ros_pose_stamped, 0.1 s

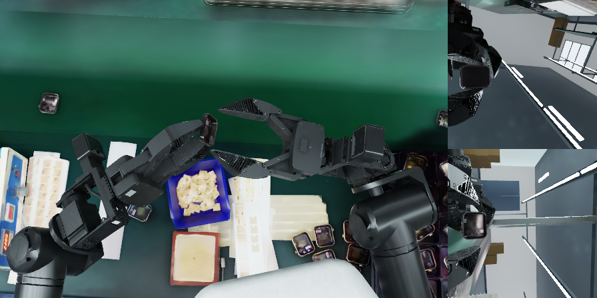R 372 68 326, 11 96 26, 99 -11 -1, 62. L 374 91 318, 56 -77 32, 6 42 91, 36. Camera 151 48 1089, 25 1 -97, 5 -100 0
right_pose: {position: {x: 0.3722, y: 0.0678, z: 0.3259}, orientation: {x: -0.457, y: -0.401, z: -0.590, w: 0.532}}
right_gripper: {position: 0.0624}
left_pose: {position: {x: 0.3737, y: 0.0914, z: 0.3176}, orientation: {x: 0.523, y: 0.262, z: 0.136, w: 0.800}}
left_gripper: {position: 0.0365}

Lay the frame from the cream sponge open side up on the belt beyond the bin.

right_pose: {position: {x: 0.3733, y: 0.0766, z: 0.3216}, orientation: {x: -0.457, y: -0.401, z: -0.590, w: 0.532}}
right_gripper: {position: 0.0640}
left_pose: {position: {x: 0.3737, y: 0.0914, z: 0.3178}, orientation: {x: 0.523, y: 0.262, z: 0.136, w: 0.799}}
left_gripper: {position: 0.0261}
